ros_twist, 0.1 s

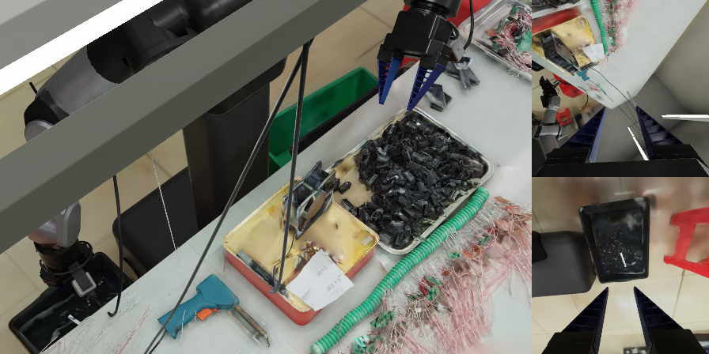R -128 -475 -234, -1 -1 -100, -6 -100 1, 47. L 343 21 416, 34 -70 -63, 88 0 47, 58. Camera 717 -630 1227, -42 40 -82, 69 72 0

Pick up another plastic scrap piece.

right_twist: {linear: {x: 0.000, y: 0.000, z: 0.000}, angular: {x: 0.00, y: 0.00, z: 0.00}}
right_gripper: {position: 0.048}
left_twist: {linear: {x: 0.000, y: 0.000, z: 0.000}, angular: {x: 0.00, y: 0.00, z: 0.00}}
left_gripper: {position: 0.060}
